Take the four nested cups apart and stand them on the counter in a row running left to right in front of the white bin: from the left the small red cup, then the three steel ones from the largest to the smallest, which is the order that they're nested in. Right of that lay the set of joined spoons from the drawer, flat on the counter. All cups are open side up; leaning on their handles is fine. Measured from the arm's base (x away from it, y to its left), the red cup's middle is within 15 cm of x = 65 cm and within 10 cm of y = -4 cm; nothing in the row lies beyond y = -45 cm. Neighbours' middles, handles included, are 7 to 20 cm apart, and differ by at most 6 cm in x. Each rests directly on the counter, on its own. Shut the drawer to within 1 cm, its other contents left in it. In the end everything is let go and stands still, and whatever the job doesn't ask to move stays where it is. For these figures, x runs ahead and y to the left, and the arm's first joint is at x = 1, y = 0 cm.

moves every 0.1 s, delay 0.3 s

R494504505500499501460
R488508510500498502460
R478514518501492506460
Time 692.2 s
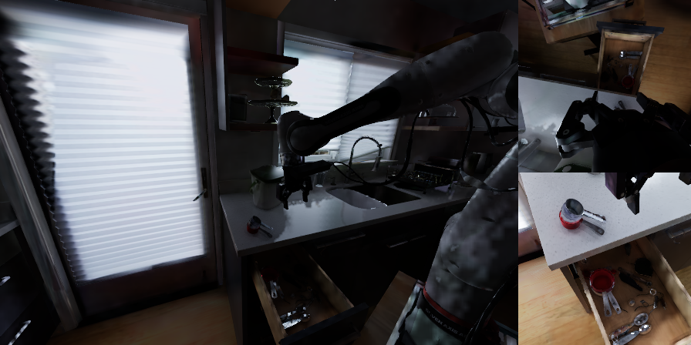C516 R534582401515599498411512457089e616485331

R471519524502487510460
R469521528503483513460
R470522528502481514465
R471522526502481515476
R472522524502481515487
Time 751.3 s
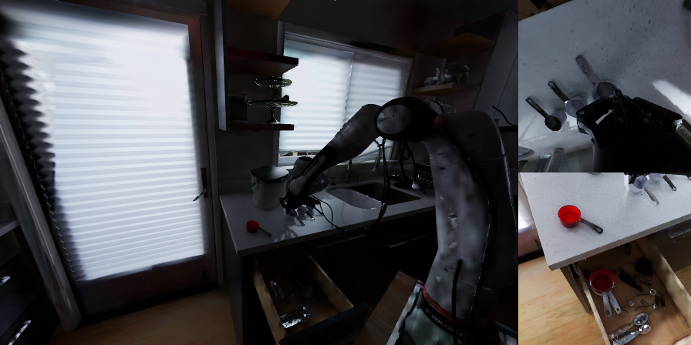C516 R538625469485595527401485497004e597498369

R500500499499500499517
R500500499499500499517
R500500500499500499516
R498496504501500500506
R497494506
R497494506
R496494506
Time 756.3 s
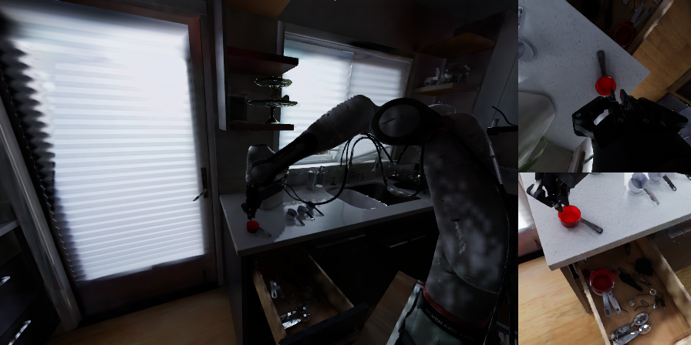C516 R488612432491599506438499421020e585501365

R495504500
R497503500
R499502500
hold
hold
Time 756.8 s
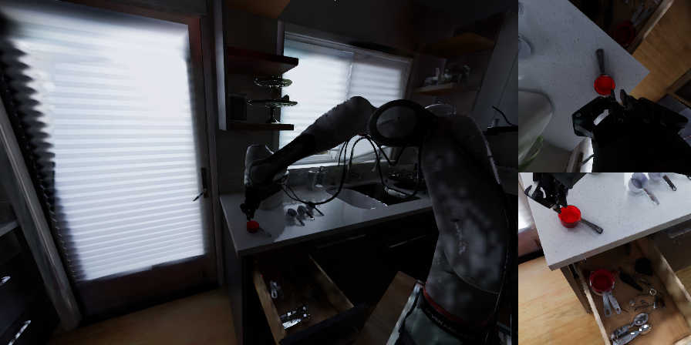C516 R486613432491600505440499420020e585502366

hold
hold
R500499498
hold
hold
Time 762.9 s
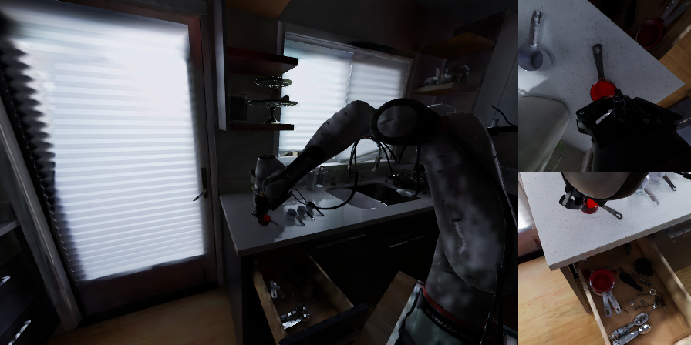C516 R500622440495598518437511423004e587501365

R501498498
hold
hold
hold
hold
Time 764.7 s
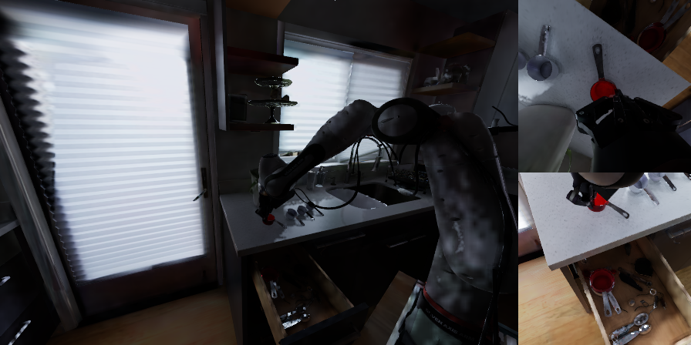C516 R507622444498599515429509430004e589500366

R521502514500519500496
R515505510501515500496
R510507507501511500496
R507509505501508500496
R506510505501507500496
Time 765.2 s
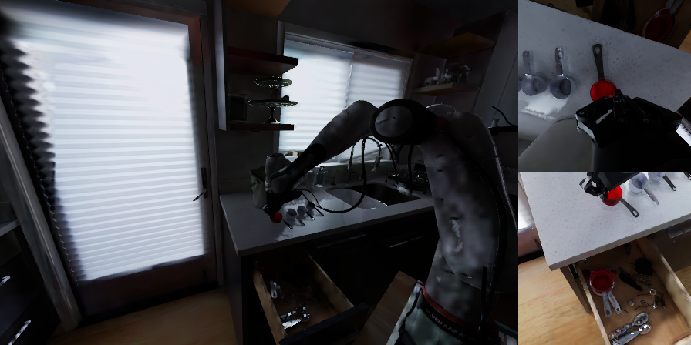C516 R516623450501599515415508447004e590500367

R504511506501506500496
R503512507501506500496
R502512508502506501496
R501511508502505501496
R499508508502504501496
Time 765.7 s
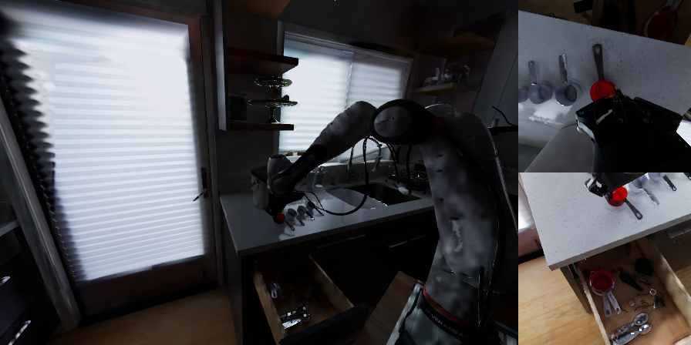C516 R519625451502599514412509454004e590500368

R498506507502503501496
R497505507502503501496
R496504507502503501496
R496504507502503501496
R496504506502502501496
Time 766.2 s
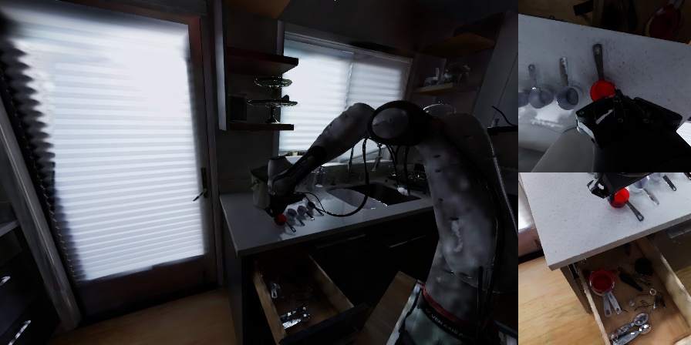C516 R521627451503599513411509455004e589501369

R496503505
R497502503
R497500502
R498500501
hold
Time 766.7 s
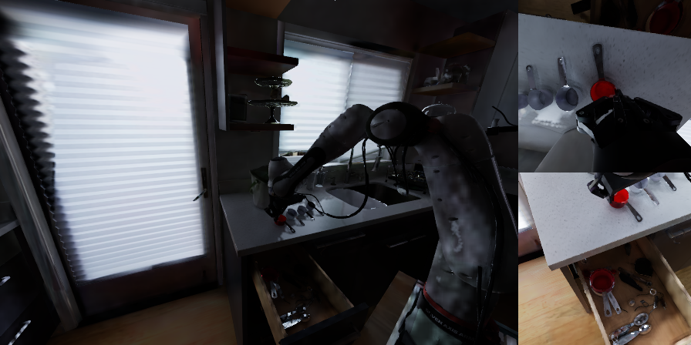C516 R520628452502599514410508458004e589502369

hold
hold
hold
hold
R501500501501500500516
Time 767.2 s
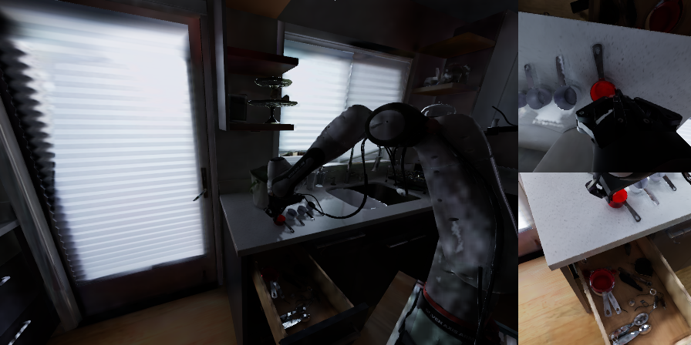C516 R519628453502599515410508458004e588502369

R501499500500500500516
R501499500500500500516
R500499500500500500505
hold
hold
R500489498500500500535
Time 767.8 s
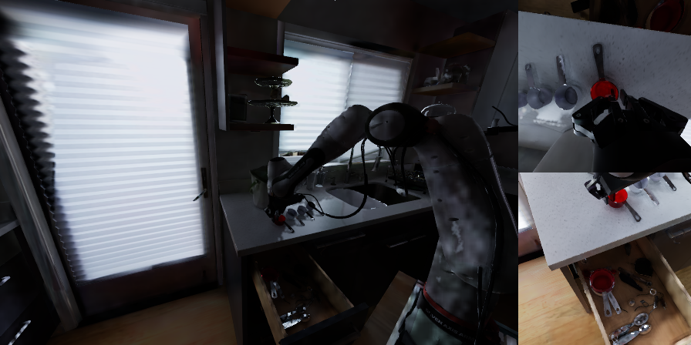C516 R520628453502599515410509458020e588502369

R500478496500500500535
R501466479500504500533
R503457460499508500523
R506463445498514500513
R510474436497519500500
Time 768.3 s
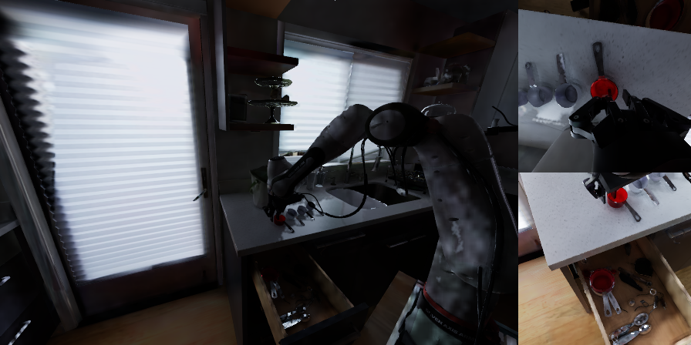C516 R519625453502599516409508458043e589501367

R513486446497516499500
R516496448497519499500
R516500449497521500500
R515502445497525500500
R514502441496526500500
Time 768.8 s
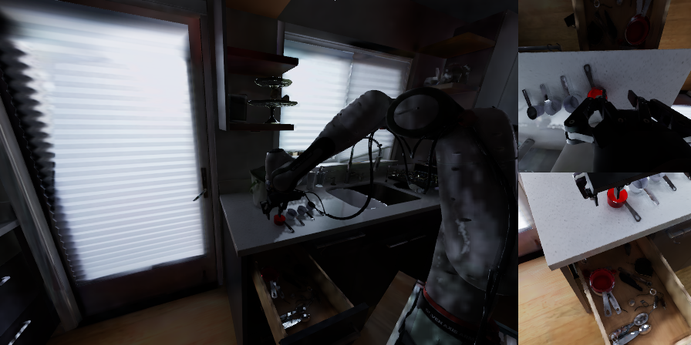C516 R517616438503599514403506477056e593495359

R514501439496527500500
R514500439496527501500
R514500439496527501500
R514500438496528501500
R513500438496528502500
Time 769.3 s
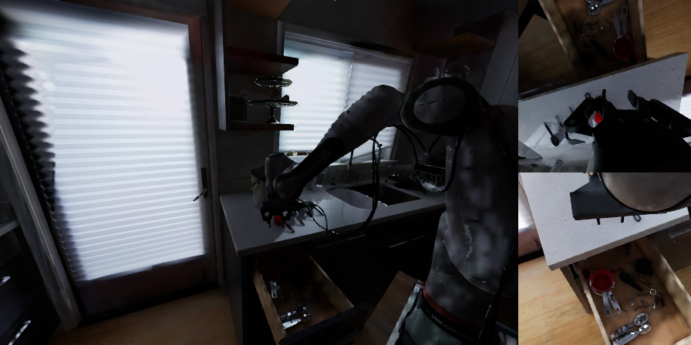C516 R518619421506599511400505509056e596492353

R513500438495528502500
R513500438495528502500
R512500439496528502500
R512501440496528502500
R511502441496528502500
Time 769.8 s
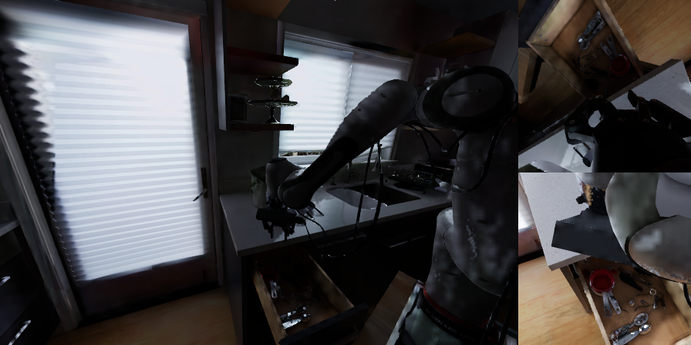C516 R520622402507600506409504542056e599490347

R511504442496529503500
R510506443497529503500
R509510445497529503500
R509513446497528503500
R509520450497527504500
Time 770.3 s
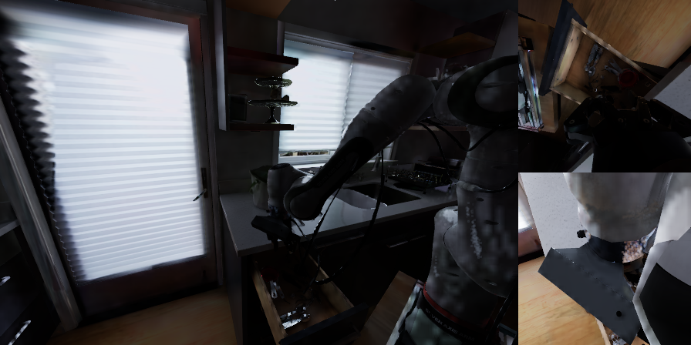C516 R521624385507600501427504568056e602488343

R509524454497526504500
R508521464498521503500
R507528472498515502500
R504536478498511502500
R503541481498509501500
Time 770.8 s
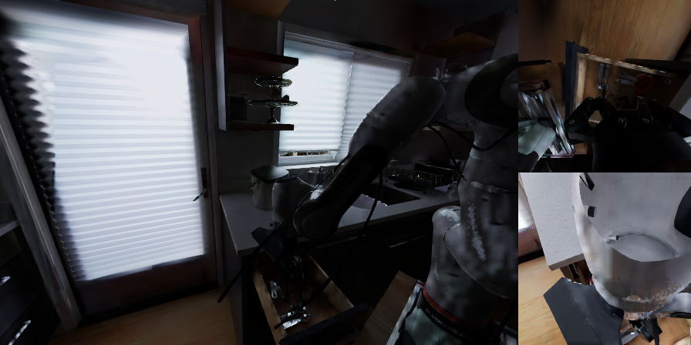C516 R523632367504600497455504589056e601488340

R503538484497507501500
R502534488498504500500
R500528491498503501500
R500524493
R499520495
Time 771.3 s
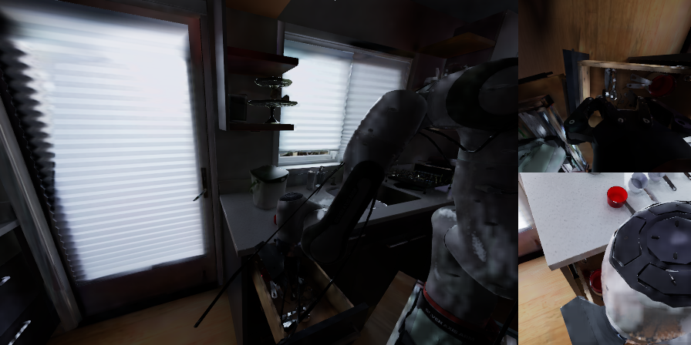C516 R524645362503600496464505593056e595490343

R500516496
R499513497
R499511497
R498510498
R498510498
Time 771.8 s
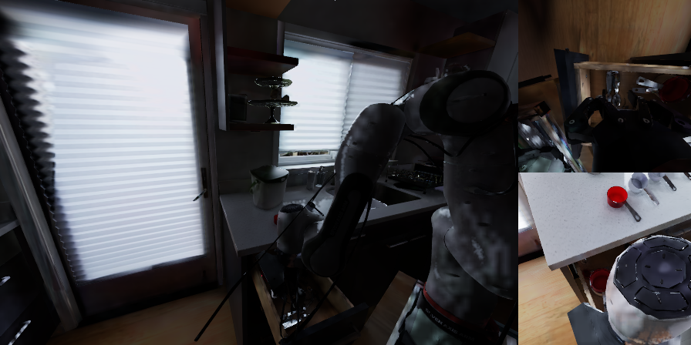C516 R524652360502600495465506594056e588494347

R498510499
R498507499
R498504500
R498502500
R498500500
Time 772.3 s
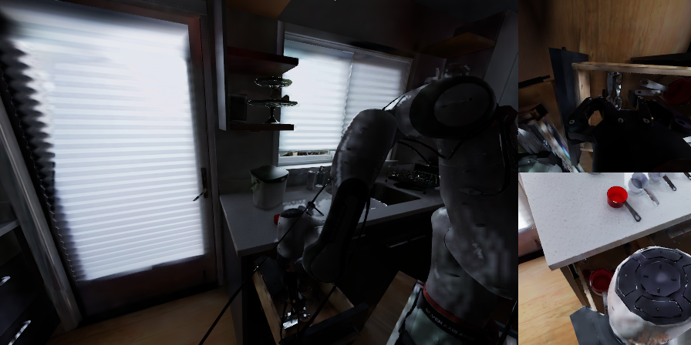C516 R524655360502600495465506594056e586495348

R498500500
hold
hold
hold
hold
hold
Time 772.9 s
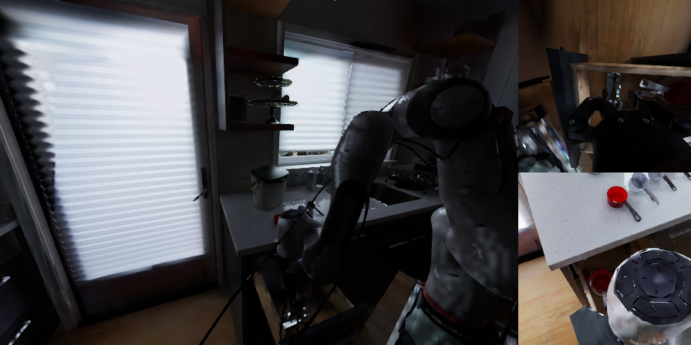C516 R524656360502600495465506594056e585496348

hold
R500508499
R500516499
R501525498500499500500
R501529498
R500529498
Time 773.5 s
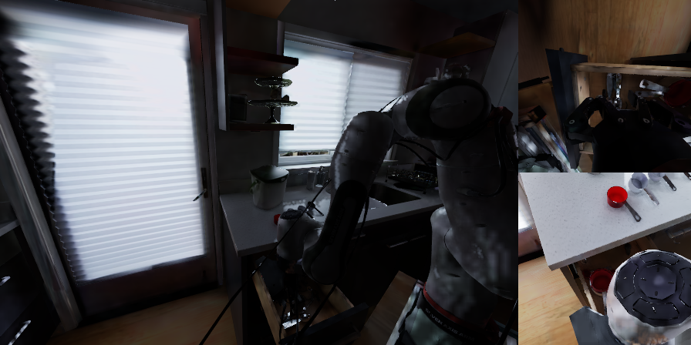C516 R524657360501600495465505594056e583497349

R499522499
R498518500
R498514500
R499512500
R499511499
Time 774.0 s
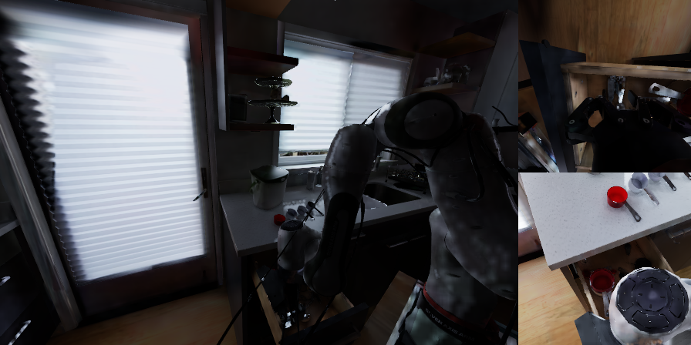C516 R525665359502600495465505593056e577501351

R500510499
R500510499
R500509499
R499507500
R499504500
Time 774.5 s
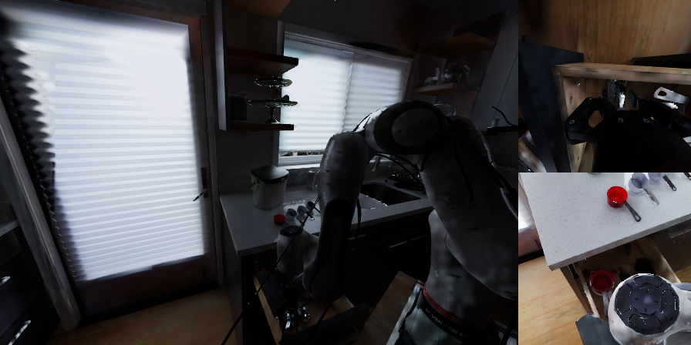C516 R524670359502600495465505593056e573505352

hold
hold
hold
hold
hold
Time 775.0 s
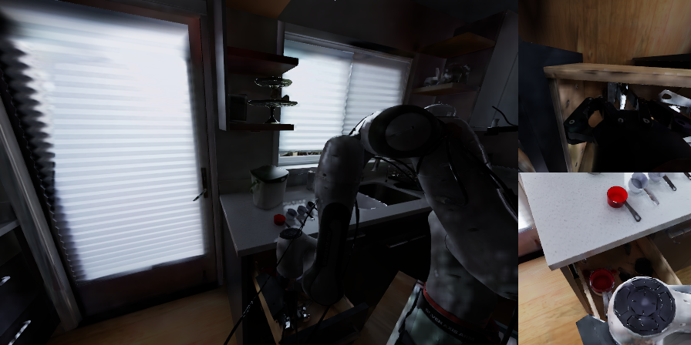C516 R524672359502600495465505593056e571506353

R501500500500500500460
R501500500500500500460
R501500500500500500460
R501500500500500500460
R501500500500500500460
R501500500500500500460
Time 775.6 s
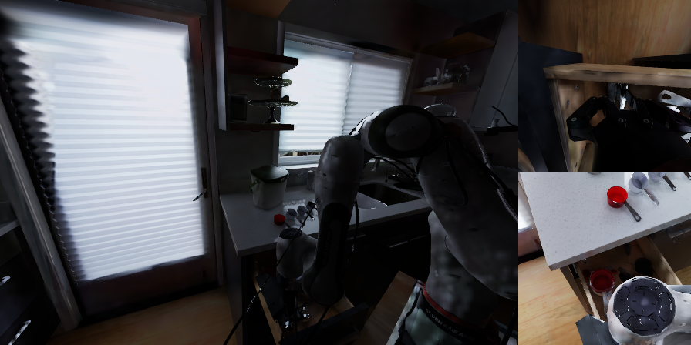C516 R524672359502600495465505593044e571506353

R501494500
R501488500
R500477501
R500466501
R502455501
R505447500
R506456498
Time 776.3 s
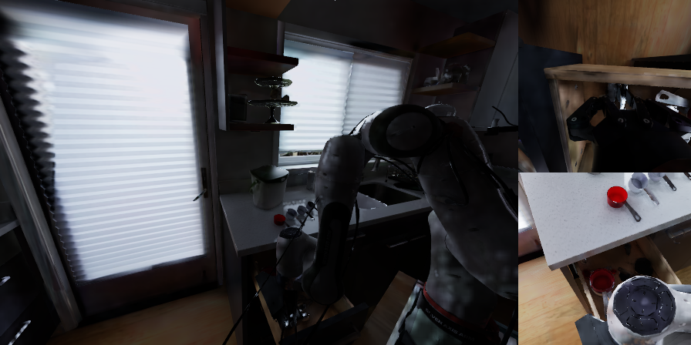C516 R523670360501600495464504593044e573505352

R506467497
R506479496
R506488495
R506491496
R505493498
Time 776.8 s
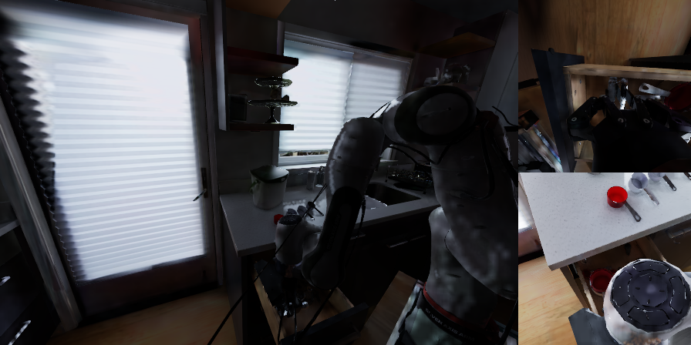C516 R522659361501600497464503593044e581498349

R504494500
R503496501
R502498501
hold
hold
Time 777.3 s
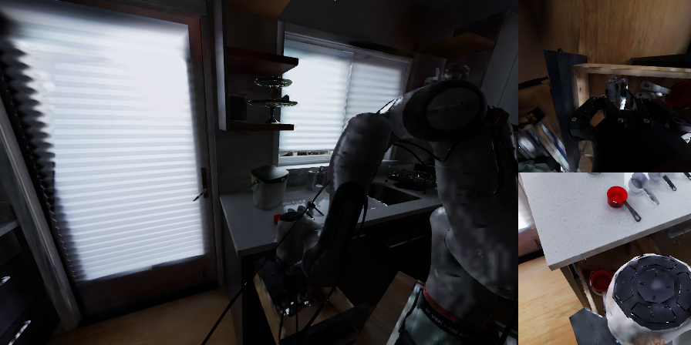C516 R524657360502600495465505594044e583497348

hold
R499502500
R499501500
R499501500
hold
R499501500
R499501500
R499501500
hold
R499501500
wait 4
R501491501
R502481502
R507459505
R511439507501499500490
R517424513501496500490
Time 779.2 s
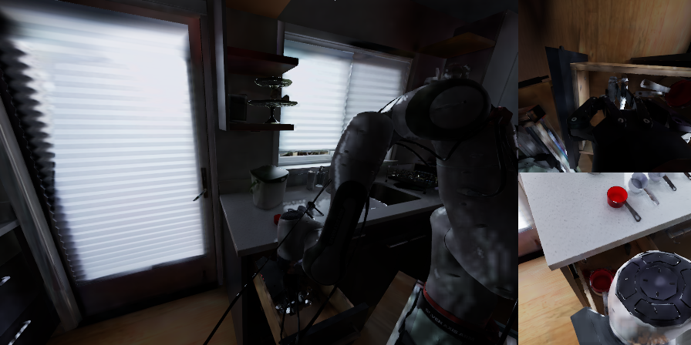C516 R524656360502600495465506593044e587495347

R523416517501493501490
R533421528502487501490
R539430538502483501490
R541449543502482501490
R540465545501482501490
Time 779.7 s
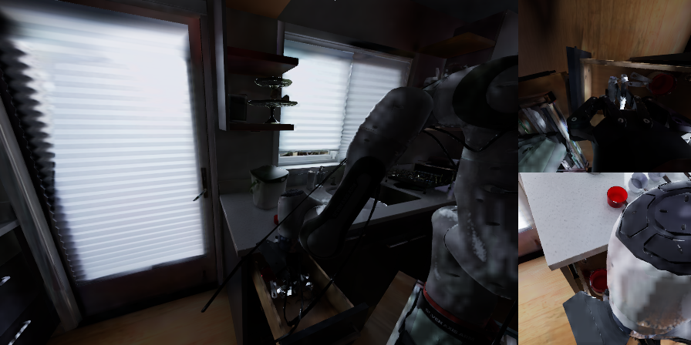C516 R526634364503600494459507591044e602488340

R537476543501482500490
R535485544502481499490
R533489545502481499490
R532490545502481499490
R524493533502487499490
